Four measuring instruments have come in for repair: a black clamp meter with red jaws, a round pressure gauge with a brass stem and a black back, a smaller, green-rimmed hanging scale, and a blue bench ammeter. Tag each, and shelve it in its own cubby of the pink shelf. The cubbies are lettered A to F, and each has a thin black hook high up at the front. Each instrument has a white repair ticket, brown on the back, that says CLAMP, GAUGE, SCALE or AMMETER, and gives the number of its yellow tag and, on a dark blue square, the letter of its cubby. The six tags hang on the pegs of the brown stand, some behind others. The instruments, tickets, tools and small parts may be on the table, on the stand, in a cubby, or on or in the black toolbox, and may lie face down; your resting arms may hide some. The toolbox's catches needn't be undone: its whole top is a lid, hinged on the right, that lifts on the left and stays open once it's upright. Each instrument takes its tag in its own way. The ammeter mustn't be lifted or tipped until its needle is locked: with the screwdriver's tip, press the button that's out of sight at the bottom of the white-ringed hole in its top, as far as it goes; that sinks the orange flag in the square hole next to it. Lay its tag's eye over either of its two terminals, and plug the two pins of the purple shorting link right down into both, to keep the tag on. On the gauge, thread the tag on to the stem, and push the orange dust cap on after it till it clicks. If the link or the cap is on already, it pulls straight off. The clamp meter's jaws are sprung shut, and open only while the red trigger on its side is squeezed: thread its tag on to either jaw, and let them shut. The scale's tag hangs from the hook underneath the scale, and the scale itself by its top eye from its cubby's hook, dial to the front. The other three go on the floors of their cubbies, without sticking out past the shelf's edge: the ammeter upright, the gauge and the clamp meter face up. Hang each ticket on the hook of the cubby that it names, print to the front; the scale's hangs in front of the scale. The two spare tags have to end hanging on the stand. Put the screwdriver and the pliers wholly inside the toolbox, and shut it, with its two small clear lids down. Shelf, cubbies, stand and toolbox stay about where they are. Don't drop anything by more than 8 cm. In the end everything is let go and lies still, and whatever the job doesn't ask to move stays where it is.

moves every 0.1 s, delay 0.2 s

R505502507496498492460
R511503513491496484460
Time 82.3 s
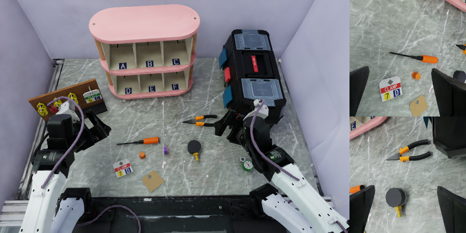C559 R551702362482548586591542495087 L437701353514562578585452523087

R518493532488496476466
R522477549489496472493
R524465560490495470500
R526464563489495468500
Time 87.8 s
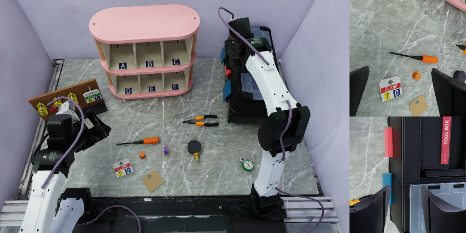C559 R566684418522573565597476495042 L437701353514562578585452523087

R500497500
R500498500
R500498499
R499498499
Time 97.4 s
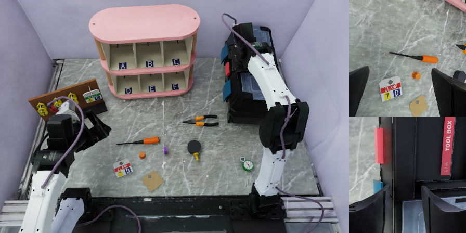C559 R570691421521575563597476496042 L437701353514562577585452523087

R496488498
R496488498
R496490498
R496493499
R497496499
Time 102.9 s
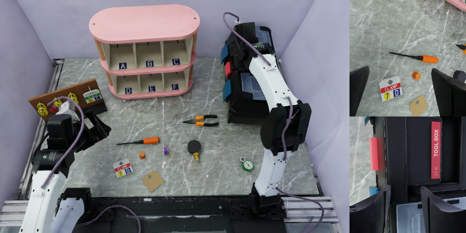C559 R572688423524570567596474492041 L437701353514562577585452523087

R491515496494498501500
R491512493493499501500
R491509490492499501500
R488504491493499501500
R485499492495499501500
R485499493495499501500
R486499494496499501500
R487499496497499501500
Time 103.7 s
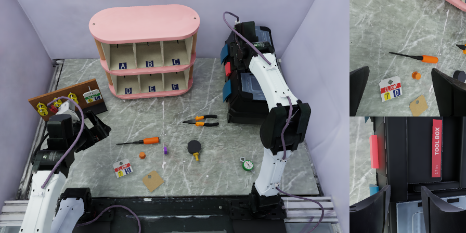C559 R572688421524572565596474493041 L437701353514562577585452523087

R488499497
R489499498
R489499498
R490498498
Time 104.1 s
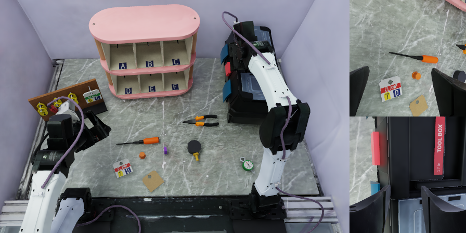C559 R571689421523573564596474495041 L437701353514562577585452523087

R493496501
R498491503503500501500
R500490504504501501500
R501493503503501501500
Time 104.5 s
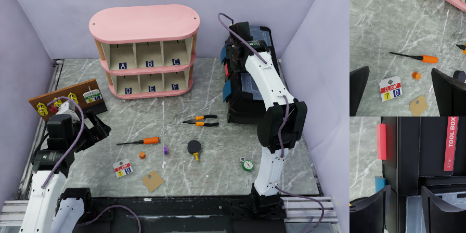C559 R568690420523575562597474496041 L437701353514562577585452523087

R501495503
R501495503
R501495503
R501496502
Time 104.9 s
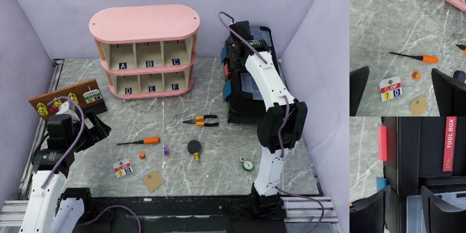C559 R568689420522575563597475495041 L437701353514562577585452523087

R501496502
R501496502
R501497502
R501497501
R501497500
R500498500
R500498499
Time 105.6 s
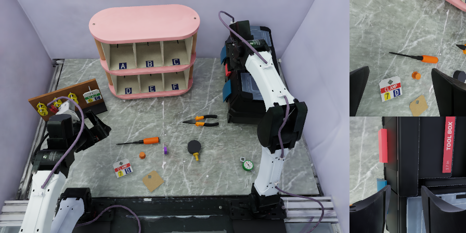C559 R568689421522574563597475495041 L437701353514562577585452523087

hold
R501498499
R501498499
R501499500501500500500
R502499501502499500500
R503503500
R503507498
R503511497
R503514498
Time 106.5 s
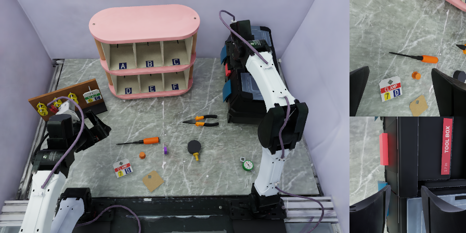C559 R568687421522572566597476494041 L437701353514562577585452523087

R504516498497499499500
R504516497496499499500
R506513498496499499474
R509512499497499499474
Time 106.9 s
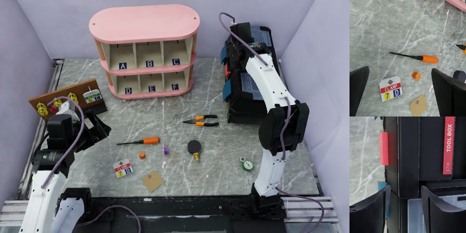C559 R568689421522572566597476494038 L437701353514562577585452523087

R508512499497499499465
R508512498497500498483
R511511498497501497490
R510513496496501496500
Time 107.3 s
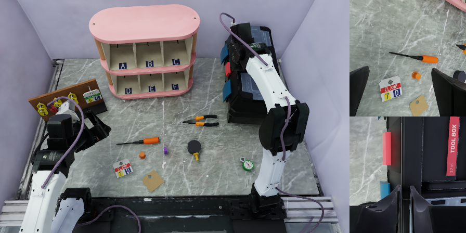C559 R568689421520572566598478495000 L437701353514562577585452523087

R508512497496500497500
R508512496496500497500
R507512496496500497500
R507512496496500497500
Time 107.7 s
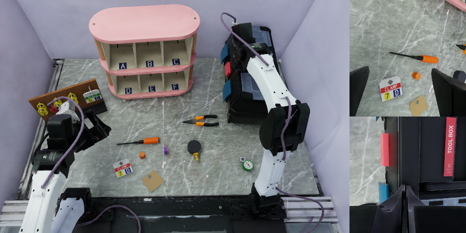C559 R568689422520572567597478495000 L437701353514562577585452523087

R506512496496501497500
R505511496495501498500
R505511496495501498500
R504511495495501499500
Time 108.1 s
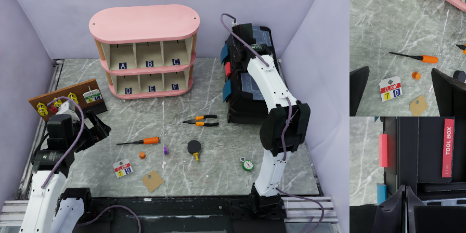C559 R569689422521571567597477495000 L437701353514562577585452523087

R503511495495501499500
R503511495495501499500
R503511496495501499540
R503511496495501499540
R502510496496501499535
R490514496495497502505
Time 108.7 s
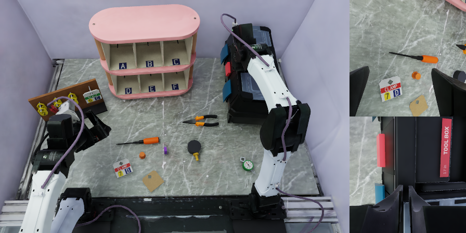C559 R573688422525570567596473492038 L437701353514562577585452523087

R488515496495497503500
R487515496495496503500
R487515496495496503500
R487515497495496503500
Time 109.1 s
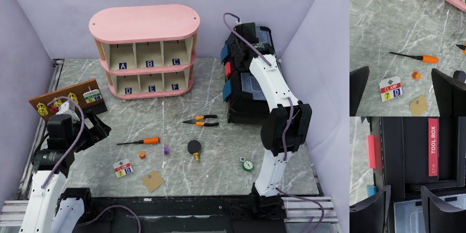C559 R573688422526570566596473491041 L437701353514562577585452523087

R487512494494497503500
R487509491493497503500
R483504493494497503500
R478499494495496503500
R478499495496496503500
R481499496498497503500
R481499497499497503500
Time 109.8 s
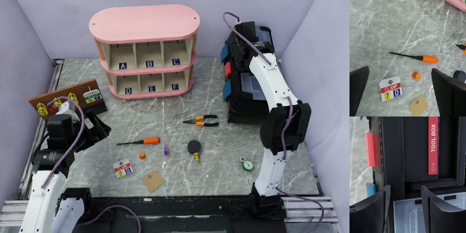C559 R573688421526572564596472492041 L437701353514562577585452523087

R481499498499497503500
R481499498499497504500
R481499498499497504500
R482499499500497504500
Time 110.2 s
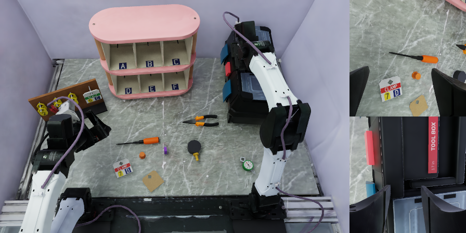C559 R573688420526573563596472492041 L437701353514562577585452523087

R485499501501497503500
R490499503502498503500
R497494506504499502500
R502489508506501502500
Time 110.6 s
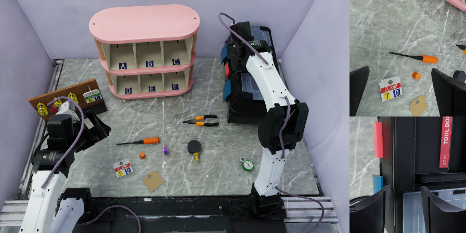C559 R568691418523576560596473497041 L437701353514562577585452523087

R503489508506501502500
R502489507506501502500
R501489507505500501500
R502490505505501500500
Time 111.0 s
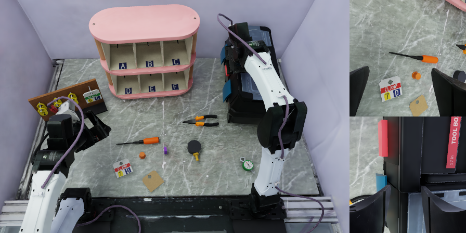C559 R567691419522576561597475497042 L437701353514562577585452523087

R503491502503501500500
R503492501
R504494499
R504494499
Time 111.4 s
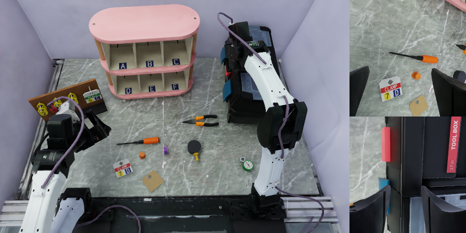C559 R567690420521575563597476496042 L437701353514562577585452523087

R505494500
R505495500502500499500
R506497501
R505499502502500499500
R505506500
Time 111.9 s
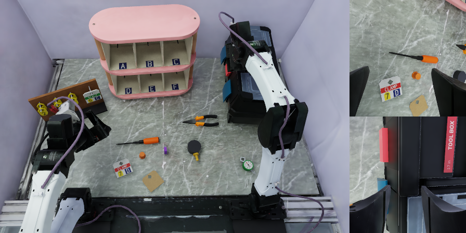C559 R568688420521574564597476495042 L437701353514562577585452523087

R505513498
R503515497497499498500
R503514498497499498500
R503513499498499498500
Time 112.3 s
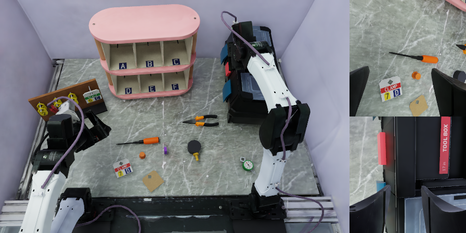C559 R569689421522573565597477494042 L437701353514562577585452523087

R503513499497498498500
R505512499497498498473
R506509499498498498473
R504508499498498499466
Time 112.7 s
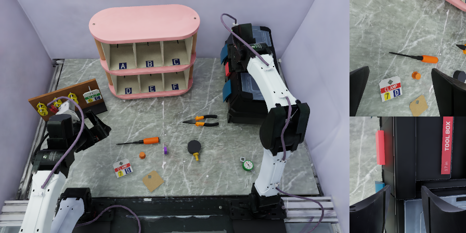C559 R570690421522573565597477493035 L437701353514562577585452523087

R510510498497500497481
R513511497496502495489
R510512497496501495500
R505512496496500495500
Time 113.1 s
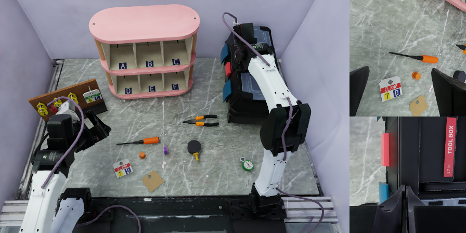C559 R570689422519572567598479494000 L437701353514562577585452523087

R503513496496499496500
R502512497496499496500
R501512496496499497500
R501511496495500498500
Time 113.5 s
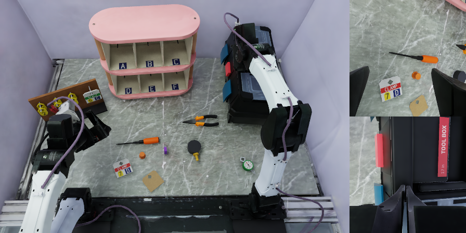C559 R571689422521571567597477494000 L437701353514562577585452523087

R501511496496500499500
R500511496495500499500
R500511496495500499500
R500511496496500499500
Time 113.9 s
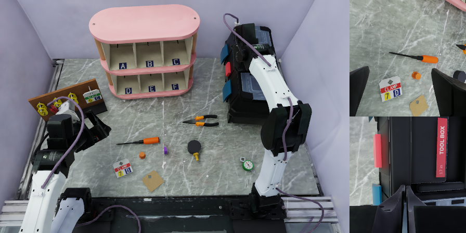C559 R571689422522571566597476494003 L437701353514562577585452523087

R501511496496500499500
R501511496496500499500
R501505496496500499500
R501499496497500500500
R499495496497500500540
R497491495498500500540
R492492496498499500535
R485497498499497503505
R483498499499497503500
R482500499499497504500
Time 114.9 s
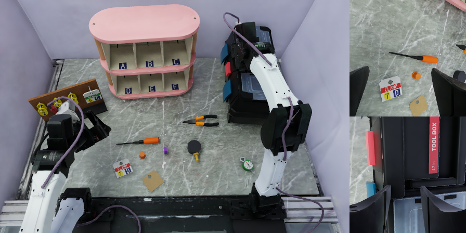C559 R573688420526572564596472493041 L437701353514562577585452523087

R482503499499497504500
R483502499499497504500
R483503499499497505500
R483502499499497505500
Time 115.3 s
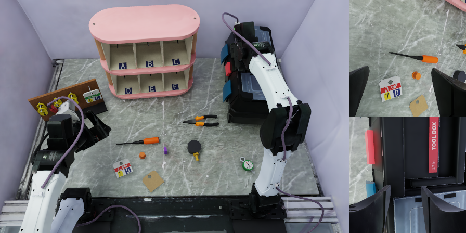C559 R573688420527572564595471493041 L437701353514562577585452523087

R483502500499496505500
R483503500499496505500
R483503500499496505500
R484502500499497505500
R485502500499497505500
R486502500499497505500
R489502500499498504500
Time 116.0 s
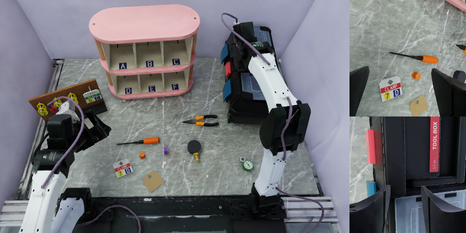C559 R572688420526572564595471493041 L437701353514562577585452523087

R490502501499498504500
R490502501499498504500
R490502500500498504500
R490502500500498504500
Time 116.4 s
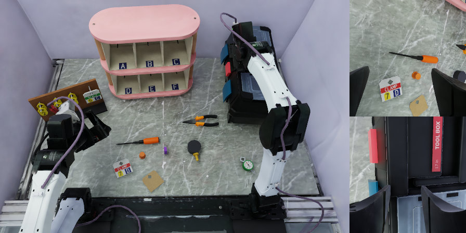C559 R572688420526572564595471494041 L437701353514562577585452523087

R490502500500498504500
R489500498499498504500
R487498496498498504500
R486494498499498504500
R487489501501498504500
R493481507505500504500
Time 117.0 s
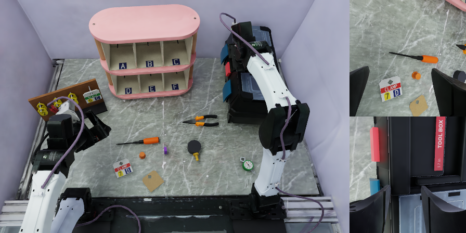C559 R569690418524576561596472497042 L437701353514562577585452523087

R496479508507501504500
R497480509508501504500
R498481510509501504500
R498483510509501504500
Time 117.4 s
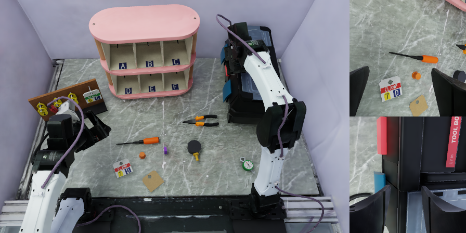C559 R568691418524577559596472499042 L437701353514562577585452523087

R498485510509501504500
R499486510509501504500
R499488510509501504500
R500490510508501504500
R500492509508501504500
R500492509508501504500
R500492509507501504500
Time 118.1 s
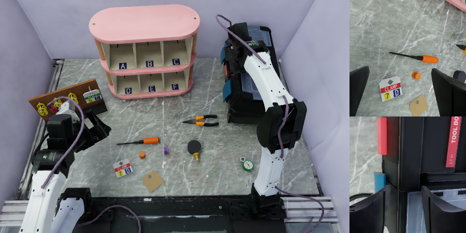C559 R568691418523577559596472498042 L437701353514562577585452523087

R500492509507501503500
R500492509506501503500
R500492509506501503500
R500492509506501503500
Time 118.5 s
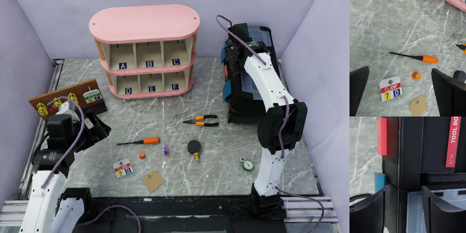C559 R568691418523576560596472498042 L437701353514562577585452523087

R500492509506501503500
R500492509506501503500
R500492508506501503500
R499492506505501502500
R499492505504500502500
R500493503503500502500
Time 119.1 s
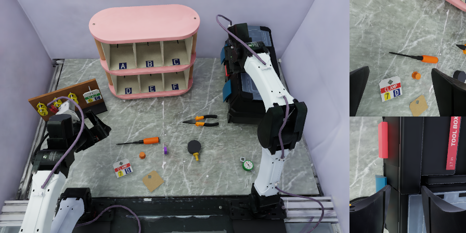C559 R568691419523575562596473497042 L437701353514562577585452523087

R500493502
R501493501
R502493501
R502494500
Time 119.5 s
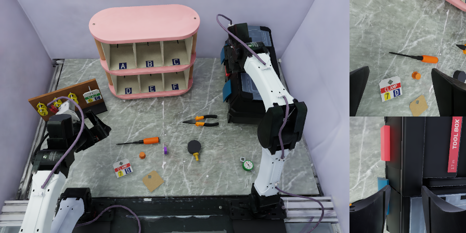C559 R567691420521575563597475497042 L437701353514562577585452523087

R502494500
R502494500
R502494500
R502494500
